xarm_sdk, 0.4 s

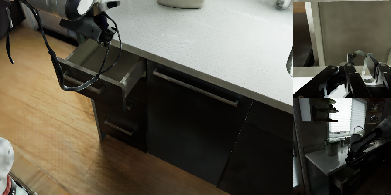R 574 118 44, 17 3 -98, -13 99 1, 23. Camera -10 -518 783, 50 38 -78, 60 -80 0
arm.set_servo_cartesian([574.5, 118.1, 43.7, 179.4, 10.2, -172.6])
arm.set_gripper_position(236)

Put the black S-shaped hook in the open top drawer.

arm.set_servo_cartesian([554.9, 141.7, -9.8, 180.1, 10.0, -170.8])
arm.set_gripper_position(0)
